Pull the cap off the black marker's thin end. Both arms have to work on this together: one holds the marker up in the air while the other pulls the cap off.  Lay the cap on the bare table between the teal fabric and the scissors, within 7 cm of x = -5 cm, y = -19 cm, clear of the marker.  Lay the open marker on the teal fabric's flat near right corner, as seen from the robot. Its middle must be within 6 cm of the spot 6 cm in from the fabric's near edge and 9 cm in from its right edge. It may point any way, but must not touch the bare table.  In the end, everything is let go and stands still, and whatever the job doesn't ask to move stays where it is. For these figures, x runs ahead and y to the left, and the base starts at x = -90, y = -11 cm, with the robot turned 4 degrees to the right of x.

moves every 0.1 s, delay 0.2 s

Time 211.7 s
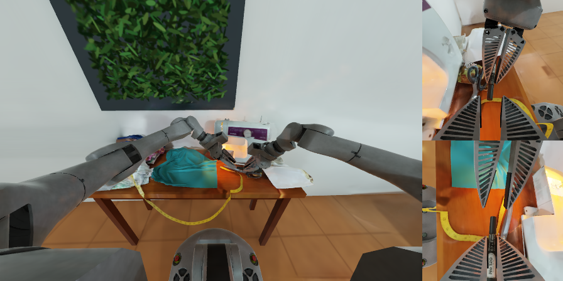C531 R550627382464586537514466593014e624565282 L535621383572570495486507401035e426551317 E500530

R499498500 L502499500
R499498501 L502499500
L502499500
hold
hold
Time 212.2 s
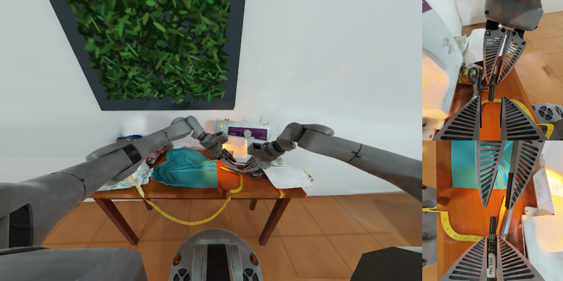C531 R549627382464586537514466593014e624565281 L535620383572569495486507401035e426551317 E500530

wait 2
L506505500
L511510500
L512511499
L509509499
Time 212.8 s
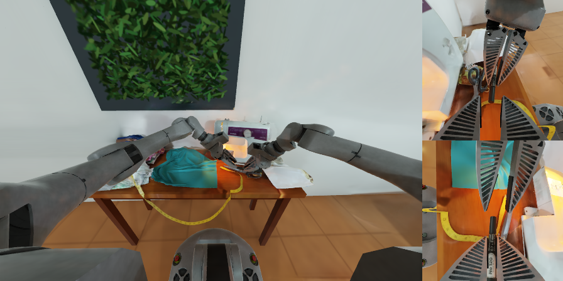C531 R549627382464586537514466593014e624565281 L537621384572569495486507401035e427551318 E500530

L507509500e504493504
L505508500e503491504
L502501504
L502502502
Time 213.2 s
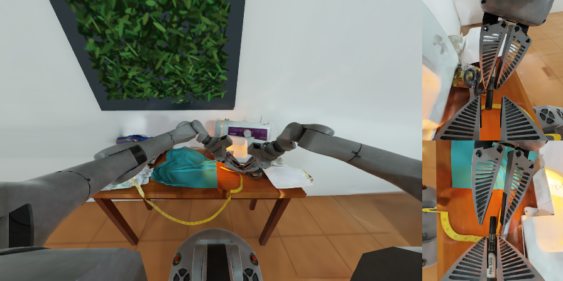C531 R549627382464586537514466593014e624565281 L541625383572569494486507401035e430551319 E500530

L504504500
L504504499
L504505499
L502504500e501493502
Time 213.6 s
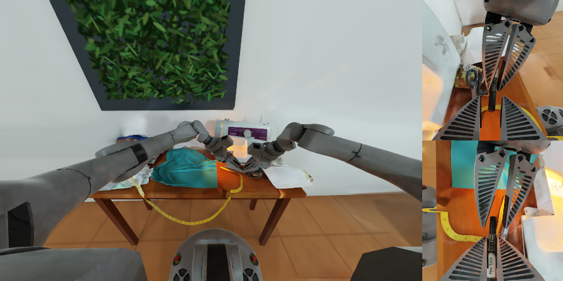C531 R549627382464586537514466593014e624565281 L542626383572569495486507401035e431549320 E500530

L500503500e500493502
L498497504
L498498502
hold
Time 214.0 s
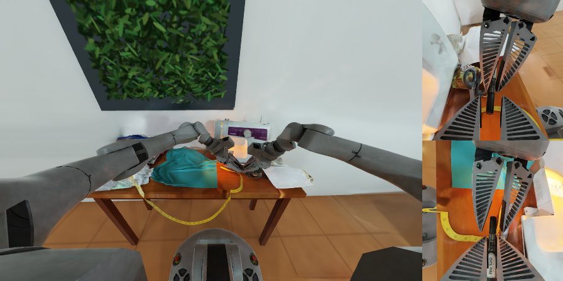C531 R549627382464586537514466593014e624565281 L543628383572569495486507401035e432549320 E500530

hold
hold
hold
L500500500500500500465
L500500500500500500465
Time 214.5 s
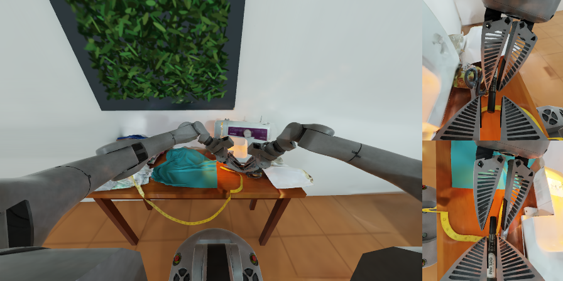C531 R549627382464586537514466593014e624565281 L543627383572569495486507401035e432548320 E500530

L500500500500500500486
L500500500500500500489
L500500500500500500489
L500500500500500500489
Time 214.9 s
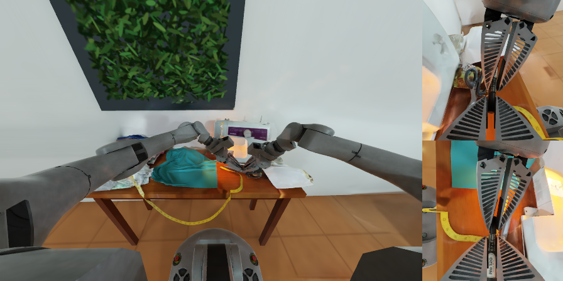C531 R549627382464586537514465593014e624565282 L543627383572569495486507401012e431548320 E500530

L496500501
L492501501
L487501502
R502501499 L485501504
R504501500 L486502504
R506502501 L486503505
R507503501 L486504505e494492500
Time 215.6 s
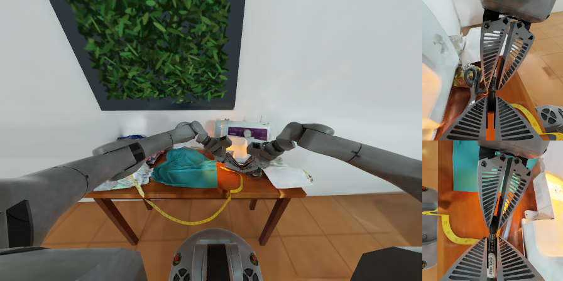C531 R547626381462585537513465593014e624565282 L540626383573568494485507401012e430548320 E500530

R506503500 L488504504e495491501
R505502501 L489501505
R504501501 L492500504
R503501500 L493501502
